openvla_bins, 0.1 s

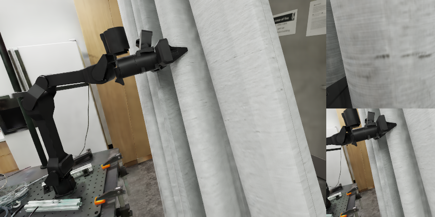R 52 -171 518, 93 -31 21, 25 9 -97, 53. Camera 470, -16 -94 -31

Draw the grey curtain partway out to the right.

128 130 127 133 129 126 138
